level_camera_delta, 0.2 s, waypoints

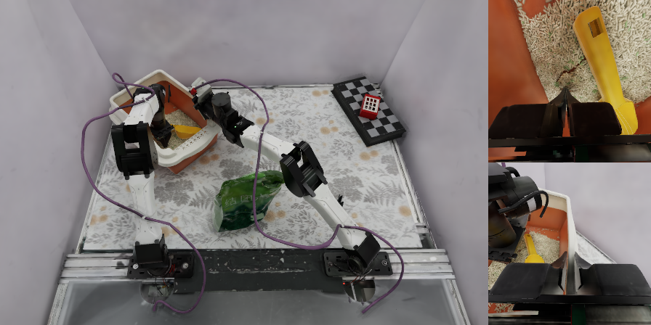R -178 779 722, -67 8 74, 71 -23 67, 12. L -323 918 630, -21 98 5, 73 13 67, 0. Camera 940, -1 86 51, 100 1 0

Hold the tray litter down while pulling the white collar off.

R501454498507498506488 L500512501499498500500
